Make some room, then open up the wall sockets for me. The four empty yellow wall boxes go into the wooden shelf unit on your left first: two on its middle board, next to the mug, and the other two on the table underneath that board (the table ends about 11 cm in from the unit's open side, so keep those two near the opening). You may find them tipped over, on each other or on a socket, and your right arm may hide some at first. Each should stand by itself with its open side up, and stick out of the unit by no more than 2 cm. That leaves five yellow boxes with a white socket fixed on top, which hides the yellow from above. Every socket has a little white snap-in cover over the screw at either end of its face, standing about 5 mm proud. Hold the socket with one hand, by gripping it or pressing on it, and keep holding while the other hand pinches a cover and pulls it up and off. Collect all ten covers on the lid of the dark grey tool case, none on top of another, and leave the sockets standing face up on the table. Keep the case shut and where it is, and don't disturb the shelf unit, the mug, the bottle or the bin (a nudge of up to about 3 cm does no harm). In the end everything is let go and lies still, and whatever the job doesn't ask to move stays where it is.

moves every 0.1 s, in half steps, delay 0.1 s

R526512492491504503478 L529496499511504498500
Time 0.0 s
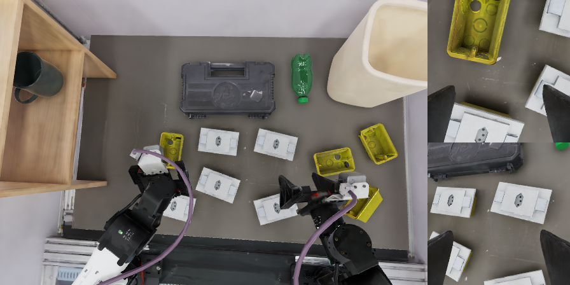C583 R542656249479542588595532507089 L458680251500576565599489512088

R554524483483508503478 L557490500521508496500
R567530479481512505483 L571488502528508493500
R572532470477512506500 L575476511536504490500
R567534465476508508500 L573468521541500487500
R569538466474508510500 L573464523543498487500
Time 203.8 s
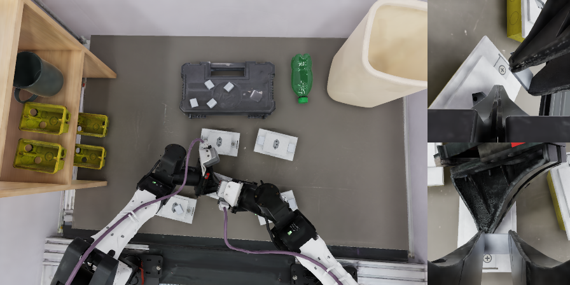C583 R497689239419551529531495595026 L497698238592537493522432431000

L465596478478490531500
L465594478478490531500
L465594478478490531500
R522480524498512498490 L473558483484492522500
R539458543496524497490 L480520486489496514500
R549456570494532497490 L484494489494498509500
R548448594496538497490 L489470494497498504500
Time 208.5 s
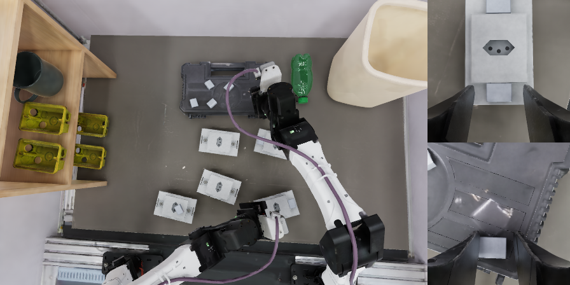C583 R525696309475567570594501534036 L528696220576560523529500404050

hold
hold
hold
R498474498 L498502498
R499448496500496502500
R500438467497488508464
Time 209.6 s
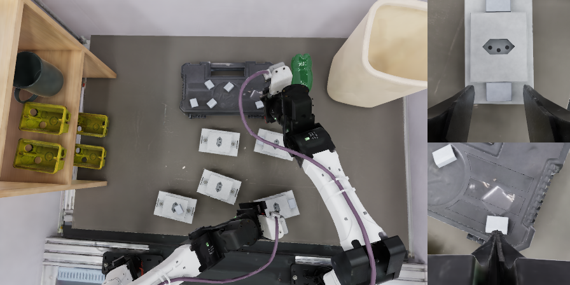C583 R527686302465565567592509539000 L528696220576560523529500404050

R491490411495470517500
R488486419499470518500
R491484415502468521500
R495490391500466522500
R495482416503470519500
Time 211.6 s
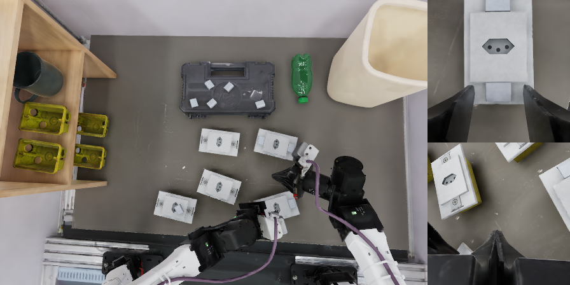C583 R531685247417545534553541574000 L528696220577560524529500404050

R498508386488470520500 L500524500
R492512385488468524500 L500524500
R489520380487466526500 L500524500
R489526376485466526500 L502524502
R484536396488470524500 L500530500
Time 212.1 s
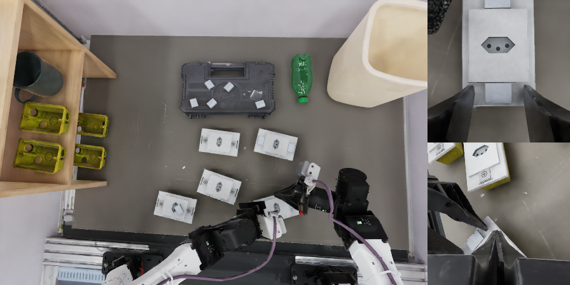C583 R533689231410539519538549579000 L528699220577559524529500404050

R478540421492474523500 L500530502
R476542439492480521500 L498530500
R476540453493484517500 L494530499497500506500
R482520464498488514500 L485536493496500513500
R483504469500490514500 L475540490493500519500
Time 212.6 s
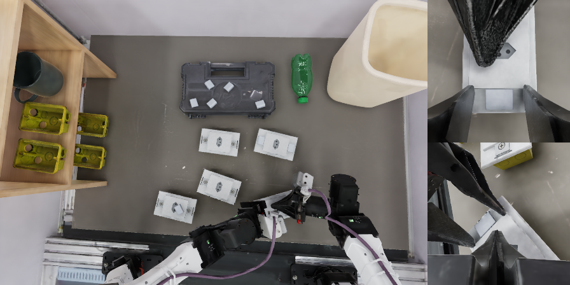C583 R532696225407535513530552580000 L529699221579557525529501404050

R493514462491494505500 L475538490493500519500
R500530455484496497500 L475538490491500519500
R507546448478500488500 L475538490491500519500
R514560446473502481500 L475540490491500519500
R523576439470504472500 L475538490493500519460
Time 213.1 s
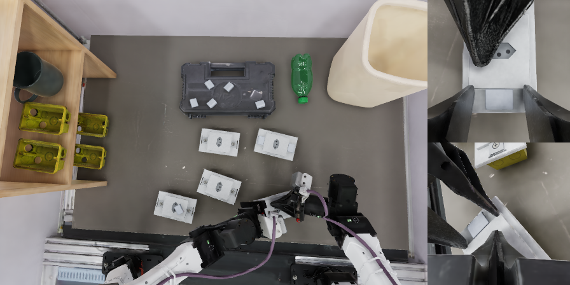C583 R532698226408537514532550581000 L529699221579557525529501404050

R528588436467506466500 L475540490493500519460
R528586436467504468500 L475538492493500517460
R528584436467504468500 L475538493493500517475
R528584436469504468500 L475538493493500517475
R527584438469504468500 L477536492493500517475
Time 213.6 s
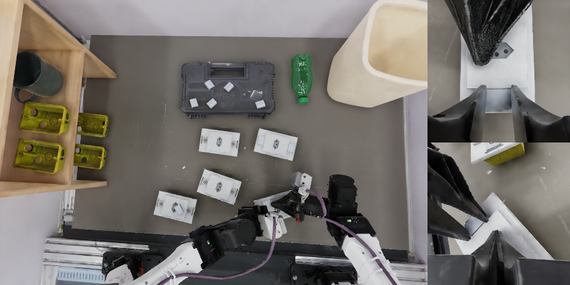C583 R532698226409538514533550580000 L529699220579557524529500404026

R527584438469504468500 L489510494496500509490
R527584438469504468500 L496490497499500504490
R525584437469504468500 L498488500
R527584438469504468500 L503472505502500498490
R527584438469506468500 L507460507503500492490
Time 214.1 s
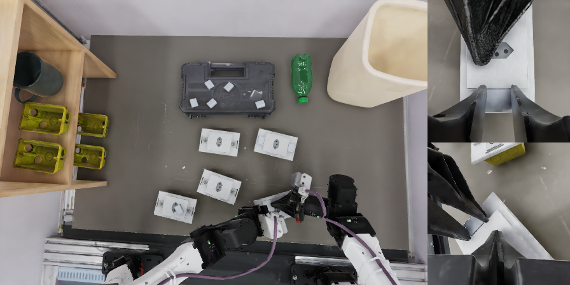C583 R532698226408538514533550580000 L529699220578558523529500404026

R527584438469506468500 L511454508506500491490
R527584438469506468500 L513448506506500489490
R527584438469506468500 L515442507506500487490
R529584438469506468500 L516436511507500485490
R529584438469506468500 L518432511509500483490
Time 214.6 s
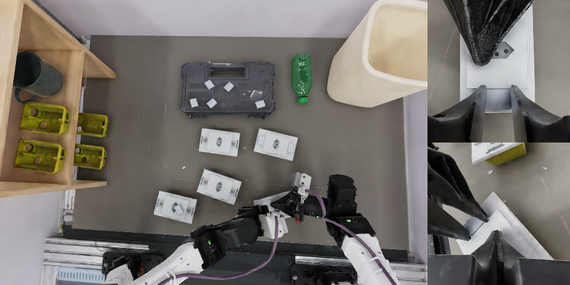C583 R532698226408538514533550580000 L529699220577559523529500404026

R529584438469506468500 L522426512509500481490
R529584438469506468500 L524420512510500479490
R529584438469506468500 L526414515510500477490
R529584438469506468500 L526414515510500477490
R529584438469506468500 L526414513510500477490
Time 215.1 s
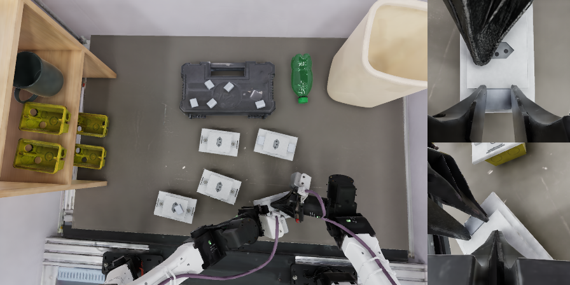C583 R532698226408538514533550580000 L529699220577560523529500404026

R529584438469506468500 L528414513510500477490
R529584438469506468500 L528414513510500475490
R529584438469506468500 L528414515510500475490
R529584438469506468500 L528414515512500476490
R529584438469506468500 L528416513510500475490
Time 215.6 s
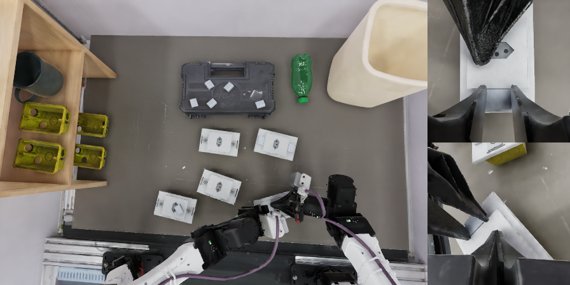C583 R532698226408538514533550580000 L529699220576561523529500404026

R529584438469506468500 L528418513512500476490
R529584438469506468500 L528426515510500477490
R529584438469506468500 L519470509506500487490
R529584438469506468500 L504524503
R531584439469506468500 L495548495496500509490
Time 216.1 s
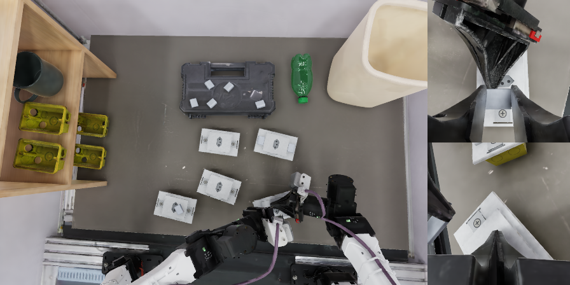C583 R532698225408538514533550580000 L533682222584547527529502404026

R531584439469506468500 L493550495494500511490
R529584438469506468500 L491548494494500511490
R529584438469506468500 L491534496497500508490
R529584438469506468500 L491520496
R529584438469506468500 L494508497
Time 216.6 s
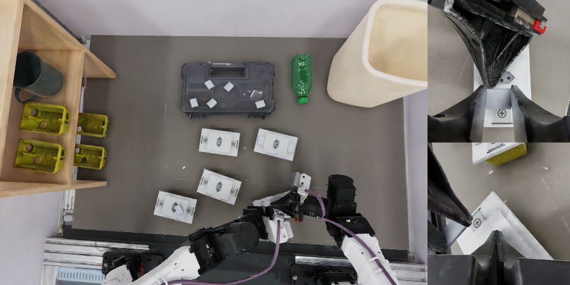C583 R532698225408538514533550580000 L533688222583550526529502404026

R529584438469506468500
R529584438469506468500
R531584439469506468500
R525550450476504475500 L484476522500494500490
R519516461484502485500 L470454545500488500490
R513492470490502490500 L465454571498484502490
R508470479496500497500 L465450593500482500490
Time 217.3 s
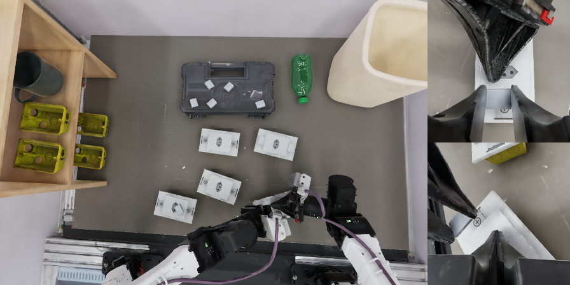C583 R533698225409540514534550579000 L531689224581552527531501405026

R498452487501498506500 L477448595501484496490
R496444489503494509540 L484458591501488496490
R497450483501494508540 L487472587500490498490
R496458475495492507540 L489486585498492502490
R501466470498484502512 L489494587498492502490
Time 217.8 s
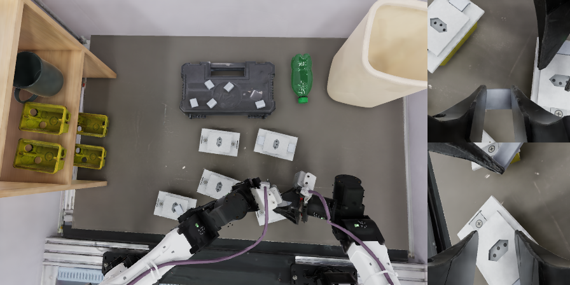C583 R534692228411542518537546581041 L525683245577551539545502410026

R504470468502474498509 L489494587496492501490
R506474468507470495500 L489488585496492501490
R511488463507466493500 L489486587498490500490
R514500456506464491500 L488486589498490500490
R518502456506464491500 L487488585498490502490
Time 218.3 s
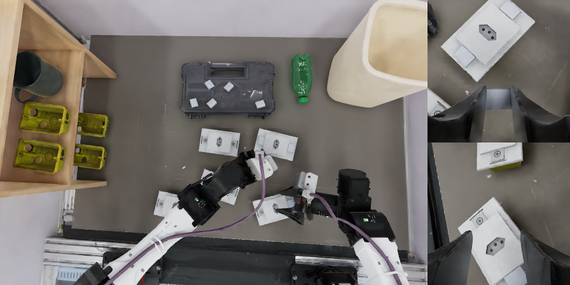C583 R536687229411545511529536589050 L522684260573552545552502414026

R521504459506464489500 L486490589496490501490
R521504459508464489500 L484490591496490501490
R520502459508464489500 L485490587496492501490
R520504457508464489500 L482492588496490501490
R520504459508464489500 L482492588496490501490
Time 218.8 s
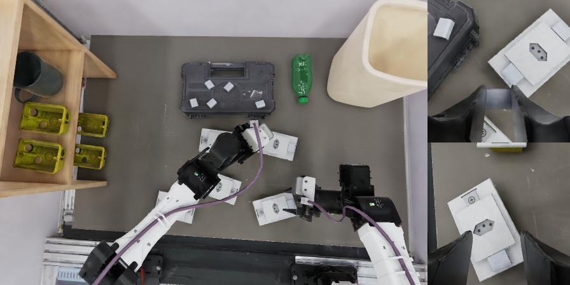C583 R540687230415553501515523596050 L519684278568552552559502420026

R521504459506466489500 L483492584496490501490
R519506461506466489500 L483494586496490501490
R519508461506466489500 L481496586496490501490
R517510460506466491500 L481498584496490501490
R513512460504466491500 L480510576494490501490
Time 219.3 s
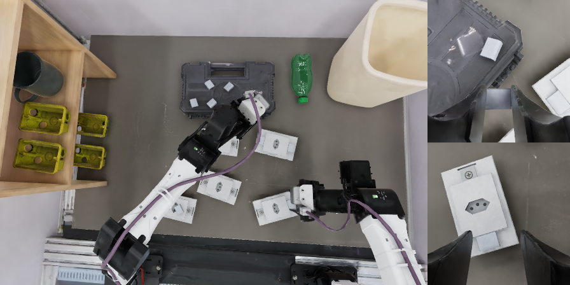C583 R544689230421562493499510600050 L517684296564552557566502425026

R509512461503468492500 L481516562494490501490
R505512462501472492500 L485520548494492501490
R501510462499476494500 L487518538494492501490
R499506461494480497500 L490508533496494501490
R495510460494480499500 L490504525498494500490
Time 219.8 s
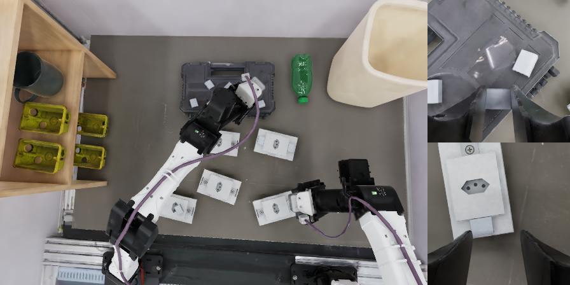C583 R548692230428569489485500599050 L515690306560554559569501428026

R493514460492482499500 L489504518498494500490
R491516460492484499500 L489506514498494500490
R491518460492484499500 L491508515498494498490
R493522462492484501500 L491514515498494498490
R493526460490484500500 L491514515498494498490
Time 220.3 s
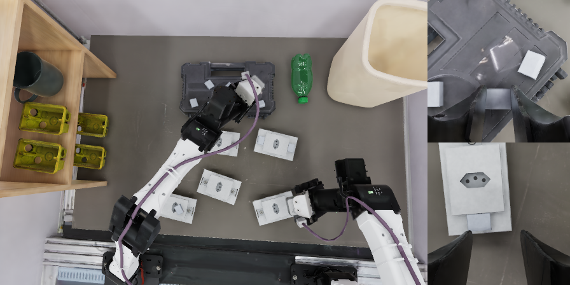C583 R548694231432572488478496597050 L515692307559555559570501429026

R492524456487488502500 L491510515498494498490
R490518454486490501500 L492508513498494498490
R490512452485492503500 L490506510498494498490
R490510454485494503500 L490504510498494498514
R490508454485494503500 L490504510498494498510
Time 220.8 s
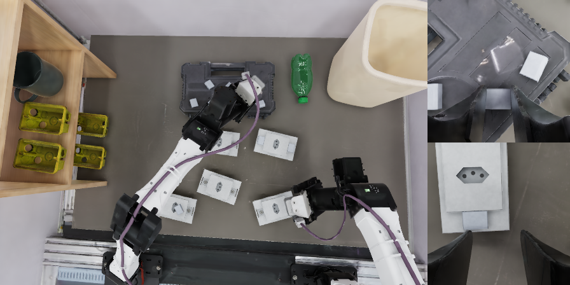C583 R548696231433573487475495597050 L515693308559554560570502429026

R490508452483494503500 L490504508496494497509
R489504457485494503500 L491504506
R493498468489496504500 L493504505
R496496479491498505500
R496496487493500503500
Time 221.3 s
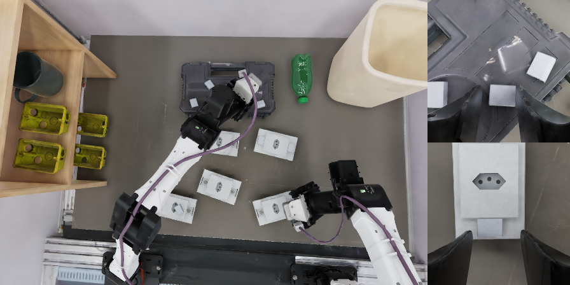C583 R548697226434572481472500596050 L513694309558554561572500431036

R495494493
R496496499
R496496501
R495498503
R497498504
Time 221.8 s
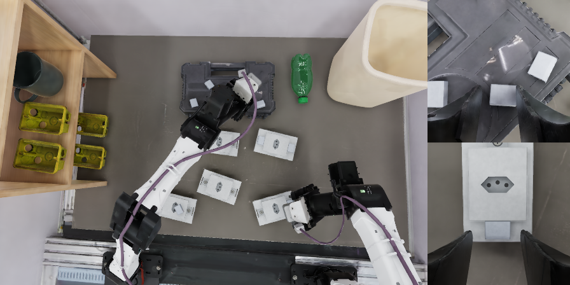C583 R547697225433571479472502596050 L513694309558554561572500431036

hold
hold
hold
R492502499 L502470498500504500500
R483504495 L503442496498504498500
R487504496 L504432468493512495465
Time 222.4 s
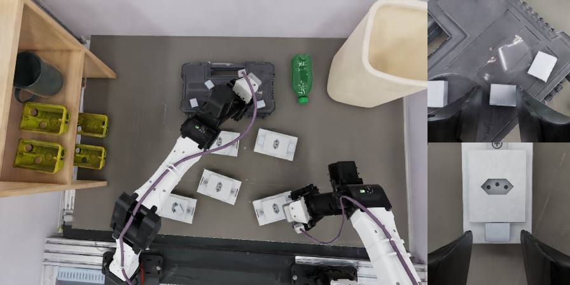C583 R547697224433571479471502596050 L513693309558555561572500431036

R496502501 L505430440486518489465
R506498509506504501500 L504438411480524486477
R506498511508504501500 L503438393479528482500
R504498511508502501500 L506438387480528478500
R505498509508502501500 L508450384480530476500
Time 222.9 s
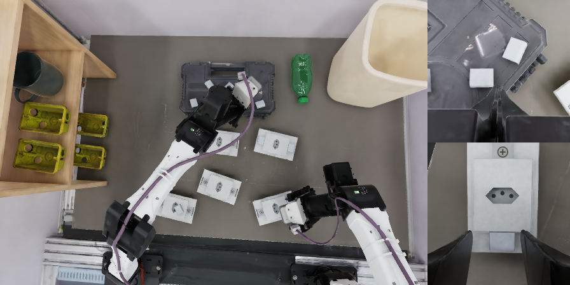C583 R545697223433570477471504596050 L514689300565558550566490426000

R504498511508502501500 L510462410485524481500
R506498511508502501500 L514466409487524479500
R505498509506502499500 L519464406488524478500
R503500507 L520464390486528477500
L519452414492524478500
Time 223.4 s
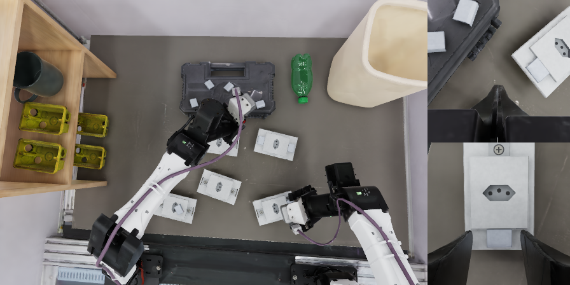C583 R545697224432571479472502596050 L512690285573559535557475422000

L528446412492526476500
L531452404490526474500
L530464388486528475500
L527464405490524478500
L535458409490526476500
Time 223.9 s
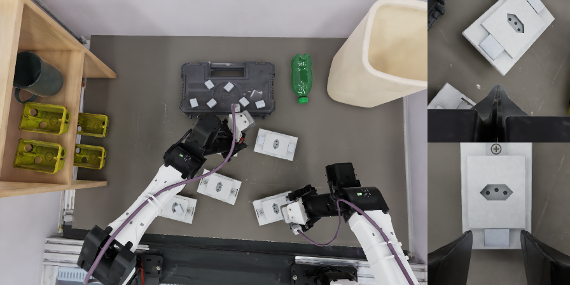C583 R545697224432571480472500596050 L515689270581555521546463419000

L537458407488526476500
L539462393484528475500
L533462408488526478500
L538460409488526478500
L542460410488526476500
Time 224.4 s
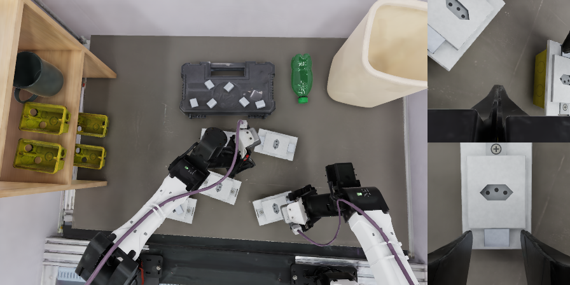C583 R545697224432571480472500596050 L521689255587548506532451419000

L548464399484528475500
L540464414488524478500
L546462415488526478500
L547466417486526477500
L553474406482528476500
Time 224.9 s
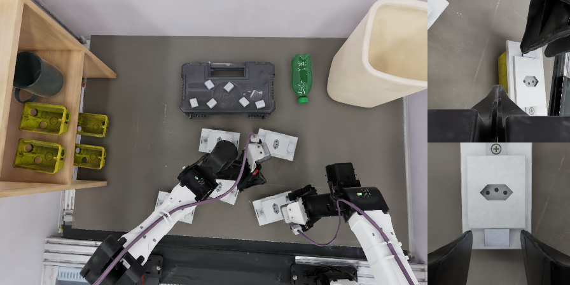C583 R545697224432571480472500596050 L529688244591541494520443420000

L541484420483524481500
L543502416481526482500
L543518418478526484500
L547526417477528484500
L540540426478526486500
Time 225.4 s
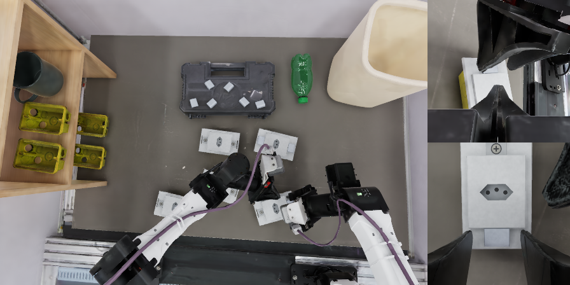C583 R546697224433571480472500596050 L539687232594528479503434425000

L533546439482524487500
L520540459490516490500
L512532470495512493500
R500506500 L504510476499508494500
R500514500 L500498480499508494500
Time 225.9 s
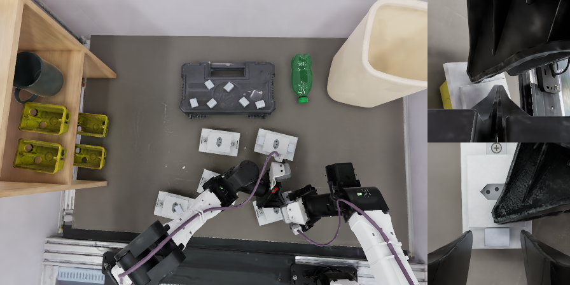C583 R546697224433571480472500596050 L544696226593524471497429430000

R500518500 L489528482495502507500
R500522502 L481562482488494520500
R499520506 L479570482488494524500
R503522505502498498500 L471588479482492531500
R509524504501498494500 L468600476480494535500
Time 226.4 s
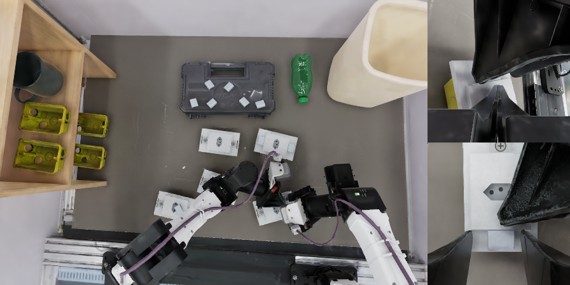C583 R546700223433571479472502596050 L544697226593524473498429430000

R514528502502498490500 L466598474480494535500
R514530502500496488500 L468598474482494533500
R514528502500496488500 L468596474482496533500
R514528500500498488500 L468596474482496531500
R514526502500498490500 L468596476482496533500
R514526500500498490500 L468594474482496531500
R514526500500498490460 L468596474482496531500
R514526500500498490460 L468596474482496531500
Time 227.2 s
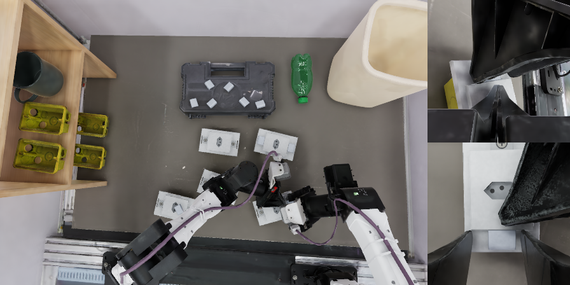C583 R546700224433572479472501596045 L544697226593524473499428430000

R514526499498498487460 L468596474482496533500
R517522495496496487475 L468596474482496533500
R517522495496496487475 L468596474482496533500
R517520497498498487475 L468594476482496531500
R517520497498498487490 L468594476482496531500
R515520497498498487490 L468596474482496531500
R517520497498498487490 L468594474482496531500
R517520497496498487490 L468596474482496531500
R517520497498498487490 L468596474482496533500
R517520497498498487490 L468596474482496533500
R506504499498500498490 L468596474482496533500
R498490502499500504490 L468594474484496532500
R496486501499500506490 L468594474482496531500
R489476502499500508490 L468596476482496531500
R485468503500502510490 L468596476482496531500
R483464503500502512490 L468596474482496531500
R481458505500502514490 L468596474482496533500
R479454504501502516490 L468596472482496533500
R477448506501502518490 L468596474482496533500
R473444505500502520490 L468594474484496532500
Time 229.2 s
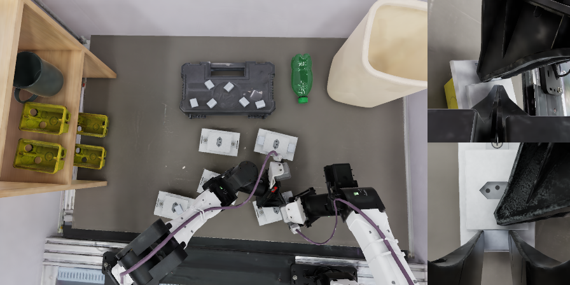C583 R546700224433571480472500596026 L544697226593524473499428431000

R471440505502504523490 L468596476484496532500
R471444505502504523490 L468596476484496532500
R475452506505504519490 L468594476484496532500
R482462511505502515490 L468594474484496532500
R482466511506502513490 L468596474484496532500
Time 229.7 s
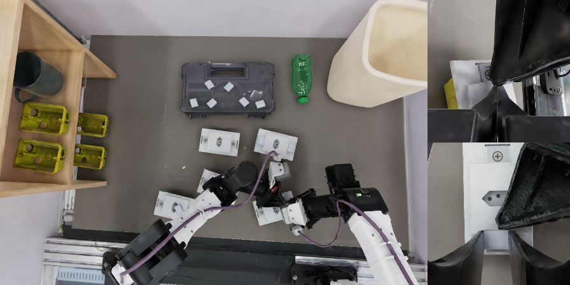C583 R544697223430568480473500596026 L544697226593524473499428431000

R482468511504502513490 L468594474484496532500
R484468511506502513490 L468594476484496532500
R484470511504502513490 L468596476484496532500
R486478508504502511490 L468594476484496532500
R491488505501500506490 L468596474484496532500
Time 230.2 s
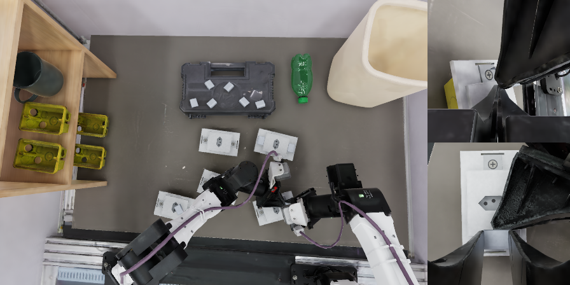C583 R543693225427566481474498596026 L544697226593524473499428431000

R496498501 L468596474484496532500
L468594474484496532500
L468594476484496532500
L468596476484496532500
L468596474484496532500
L473564479487496526500
L477536482491498519500
L478522484491498517500
L484494487494500509500
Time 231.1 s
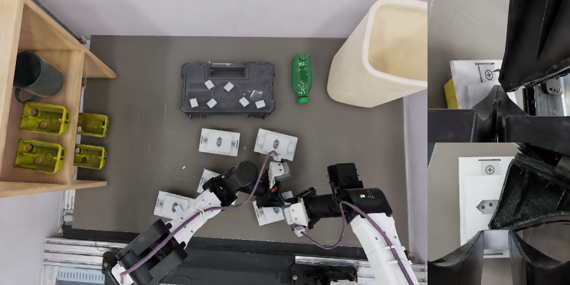C583 R542692225426565482474497596026 L544697226593524473499428431000

L490468488497500504500
L494454489500502500500
R504504501 L494442491
R504504501 L494430491
R506504501 L483414505517506495500
